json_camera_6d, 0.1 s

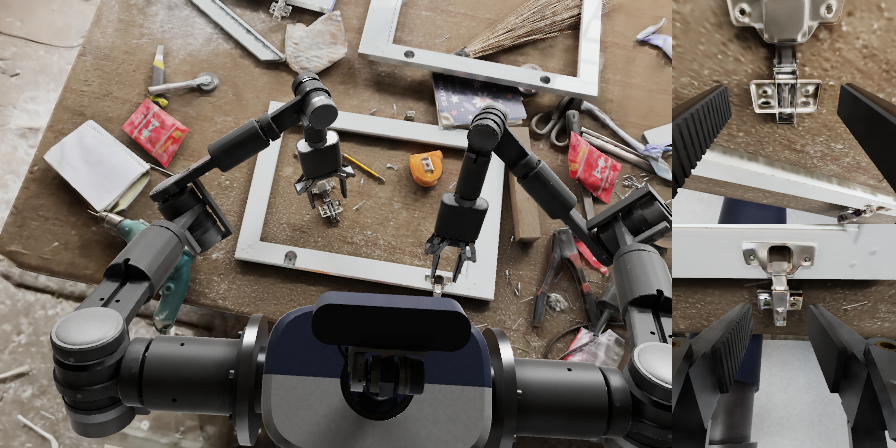R 231 105 1232, -9 78 61, 99 16 -5, 39. L -18 -56 1349, 11 60 79, 94 -32 11, 70. Camera 1296, 0 -31 -95
{"right": {"position": [0.231, 0.105, 1.232], "rotation": [0.139, -0.600, 0.788, 0.986, 0.160, -0.052], "gripper": 0.039}, "left": {"position": [-0.018, -0.056, 1.349], "rotation": [-0.325, -0.733, 0.598, 0.939, -0.323, 0.114], "gripper": 0.070}}

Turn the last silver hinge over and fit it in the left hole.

{"right": {"position": [0.232, 0.109, 1.233], "rotation": [0.139, -0.596, 0.791, 0.986, 0.157, -0.055], "gripper": 0.041}, "left": {"position": [-0.015, -0.047, 1.357], "rotation": [-0.323, -0.731, 0.600, 0.940, -0.323, 0.113], "gripper": 0.069}}
